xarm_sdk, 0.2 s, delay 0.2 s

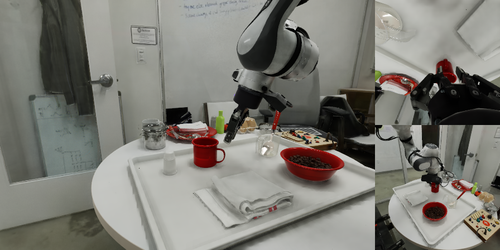R 603 98 110, 28 21 -94, -58 82 1, 40. Camera 128 500 311, 85 -46 -25, -47 -88 -1
arm.set_servo_cartesian([602.5, 98.4, 110.3, 179.3, 20.5, -145.0])
arm.set_gripper_position(406)

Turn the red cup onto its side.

arm.set_servo_cartesian([607.5, 99.6, 106.8, 179.6, 20.9, -144.9])
arm.set_gripper_position(404)
